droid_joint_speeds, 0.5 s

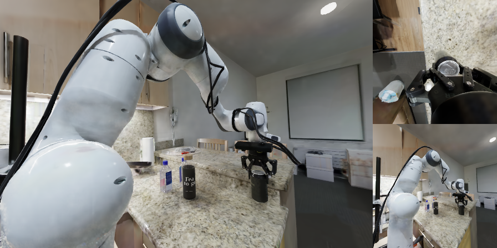R joints 3 19 -13 -110 6 129 -10, 610 -98 136, -2 0 -100, 2 100 0, 67. Camera -14 -266 387, 72 70 2, 70 -71 -4

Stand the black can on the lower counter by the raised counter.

[0.00, 0.08, 0.00, -0.02, 0.02, 0.09, -0.01, 0.69]
